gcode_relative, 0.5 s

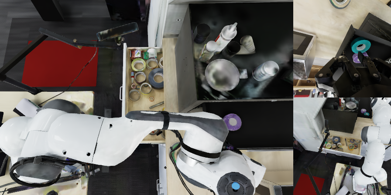R 790 -1 396, 37 21 -90, -36 93 7, 37. Camera 481 37 1091, 0 22 -97, 100 -1 0

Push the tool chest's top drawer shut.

G91 G1 X2.1 Y-38.9 Z3.7 A4.2 B-10.2 C17.2 S0.0
